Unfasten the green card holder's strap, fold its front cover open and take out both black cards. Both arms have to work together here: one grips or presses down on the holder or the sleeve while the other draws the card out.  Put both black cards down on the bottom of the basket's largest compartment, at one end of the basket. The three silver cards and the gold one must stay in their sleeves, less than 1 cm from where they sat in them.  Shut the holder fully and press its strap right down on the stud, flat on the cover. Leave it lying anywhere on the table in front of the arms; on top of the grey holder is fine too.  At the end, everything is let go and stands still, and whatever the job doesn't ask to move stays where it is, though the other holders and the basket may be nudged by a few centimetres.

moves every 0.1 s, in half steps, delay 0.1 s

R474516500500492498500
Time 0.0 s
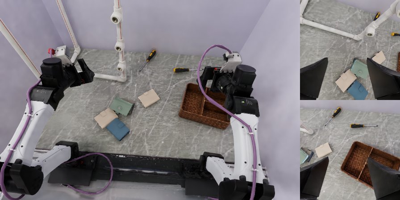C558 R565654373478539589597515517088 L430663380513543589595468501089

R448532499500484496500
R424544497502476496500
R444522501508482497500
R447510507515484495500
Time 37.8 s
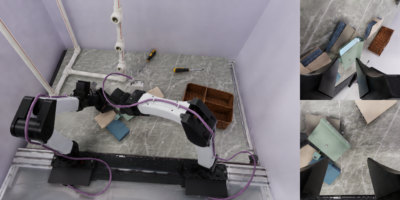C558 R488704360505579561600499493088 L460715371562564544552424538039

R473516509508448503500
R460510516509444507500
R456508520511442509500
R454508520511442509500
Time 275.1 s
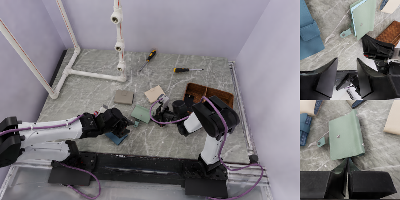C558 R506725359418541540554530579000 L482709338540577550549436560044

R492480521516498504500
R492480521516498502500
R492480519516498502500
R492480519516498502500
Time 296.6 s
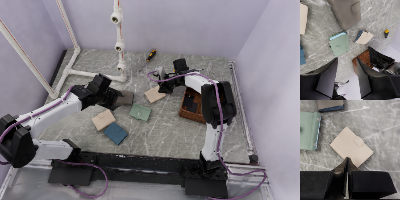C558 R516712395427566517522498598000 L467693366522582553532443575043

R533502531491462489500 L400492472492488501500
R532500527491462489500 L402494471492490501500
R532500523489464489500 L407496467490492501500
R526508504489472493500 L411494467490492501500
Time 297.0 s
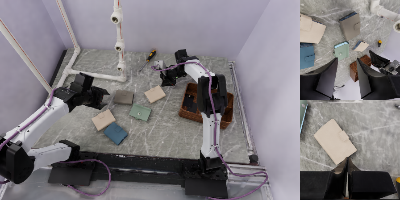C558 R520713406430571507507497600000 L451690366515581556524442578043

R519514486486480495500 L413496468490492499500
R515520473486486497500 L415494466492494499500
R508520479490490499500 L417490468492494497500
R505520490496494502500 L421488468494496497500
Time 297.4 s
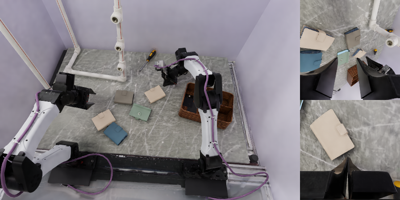C558 R523717407432573498498501600000 L435688364508582556516443581043

R505520492 L424484471494496495500
R505530492 L456480478498502496500
R505542490 L487478485501508494500
R501546488 L511478491503514494500
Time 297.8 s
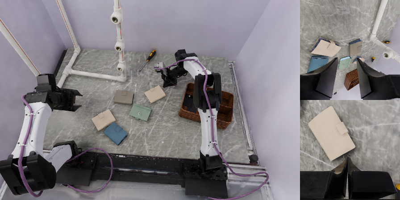C558 R523720407432573498497500600000 L422688361504585553509447584043

R497544490 L515480493505512494500
R487530485 L512478497505508494500
R478518482 L508478499504506496500
R470508475 L506480499504504496500
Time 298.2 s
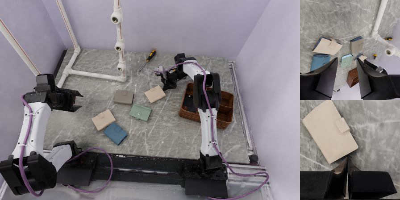C558 R523726406432573497497501600000 L423688360507584553513446583043

R466498475 L502488500
R459498468 L500496498
R453498463494498499500
R454498459492498499500
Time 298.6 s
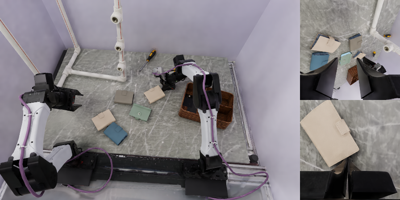C558 R521726406431573499498499600000 L424686360509583554513445582043

R456498458492498497500
R471478465492498497500
R487460473492500497500
R498440482492500497500
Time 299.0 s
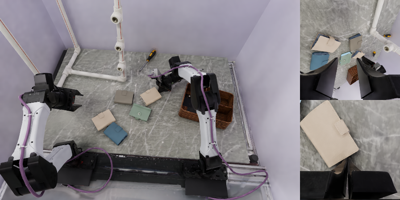C558 R515726403431572498496499600000 L424686360509583554513445582043

R505422486492500497500
R505404494
R502394500
R474412500502500504500
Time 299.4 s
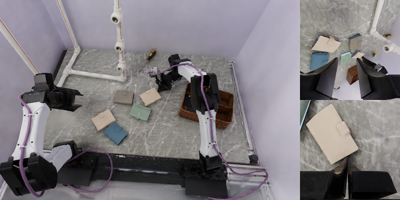C558 R515722402431573496496502600000 L424686360509583554513445582043

R444430495503500508500
R444446493503500508500
R422452497505498511500
R411454504509498515500
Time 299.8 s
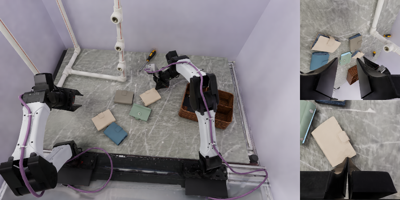C558 R510718402431572496496502600000 L424686360509583554513445582043

R423456509509500515500
R412458514508500517500
R406462515508500519500
R416466514506500517500
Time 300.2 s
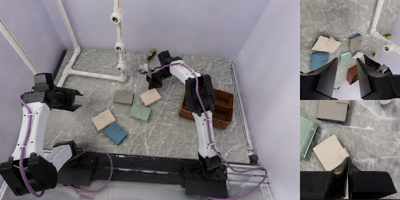C558 R500716402429570498496499600000 L424686360509583554513445582043

R406474513506498519500
R403484511504498517500
R416486512502500516500
R413484510504500517500
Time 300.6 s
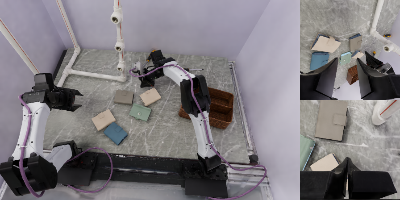C558 R488715403425566500496495600000 L424686360509583554513445582043

R417480510504500517500
R416476514506500517500
R435476512505498515500
R443478511505498513500
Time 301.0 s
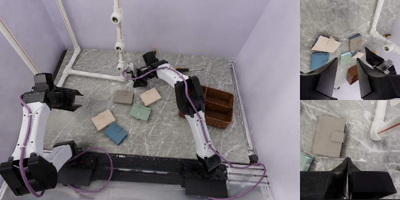C558 R478715404422562501496494600000 L424686360509583554513445582043

R451478509503498510500
R451478509503498510500
R451480505503498510500
R454482502503498508500
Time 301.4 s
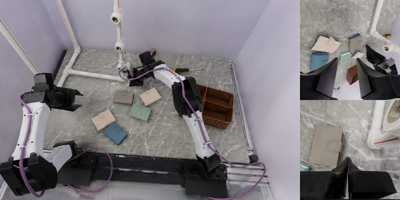C558 R473715405420560502497492600000 L424686360509583555513445582043

R460482502503498508500
R461482504503498508500
R463480507503498508500
R465480507503498508500
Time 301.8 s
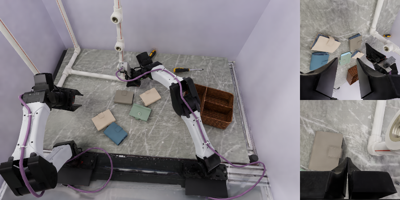C558 R469715405419559502497492600000 L424685360509583555513445582043

R469480505503498506500
R474480501503498506500
R478480502503498506500
R480482502504498504500
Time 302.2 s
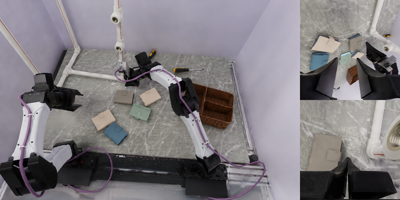C558 R468715405418558502497492600000 L424685360509583555513445582043

R482482500
R482484500
R486486499
R490490499
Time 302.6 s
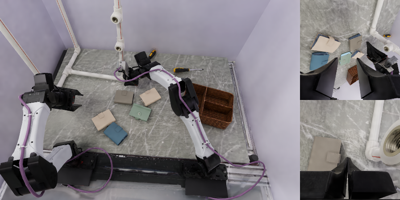C558 R466714406418557503497490599000 L424685360509583555513445582043

hold
hold
hold
hold
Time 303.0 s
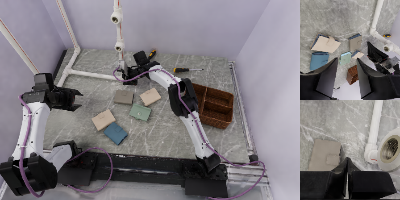C558 R465713406417556503496490599000 L424685360509583555513445582043

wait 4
R502516498
R500530498
R500544498
R500554498
R501562494
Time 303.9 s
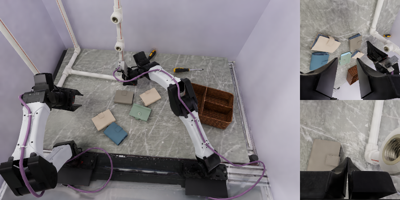C558 R465715406417556503496490599000 L424685360509583555513445582043

R501564492
R499558488
R497550486
R497536474
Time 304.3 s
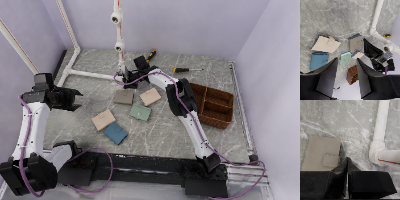C558 R465722406417556502496491599000 L424685360509583555513445582043

R493524465
R492514457
R492502453
R491502443
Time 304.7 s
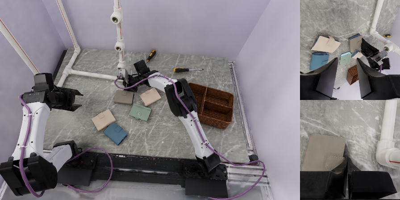C558 R464726403416555502496490599000 L424685360509583555513445582043

R492502439
R496502441496502496500
R499502450497502494500
R502502458499504494500
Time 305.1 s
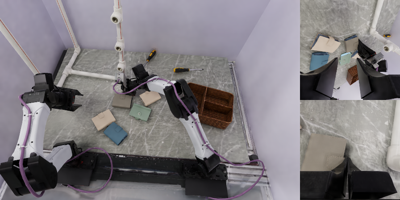C558 R462725396416554501495490599000 L424685360509583555513445582043

R505502468499504494500
R505502468499504494500
R505502468499504494500
R505500464499504494500
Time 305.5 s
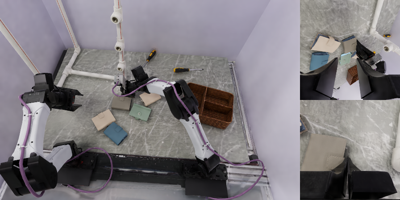C558 R462725393416554501495489599000 L424685360509583555513445582043

R506502460499504494500
R505500464499502494500
R507500473499504494500
R508500481499504494500
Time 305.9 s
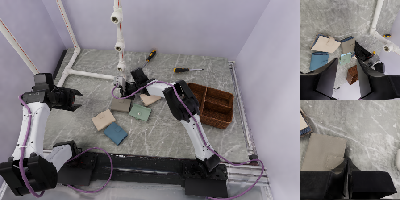C558 R461725390416554501495489599000 L424685360509583555513445582043

R510500483499504494500
R510502483499504494500
R510500483499504494500
R509500485499502494500
